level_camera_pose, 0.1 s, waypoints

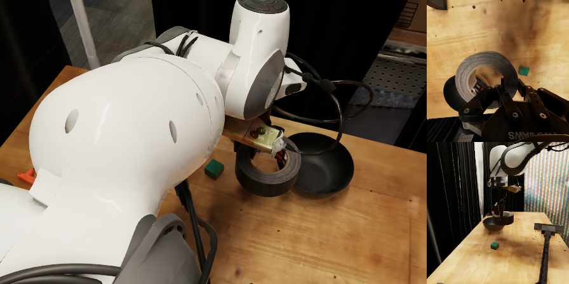R 64 685 510, -1 100 -1, -90 0 44, 28. Camera 834, 0 79 61, 100 0 0
R516671377499600499410500544028

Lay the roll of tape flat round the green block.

R504675385500600500410500544000
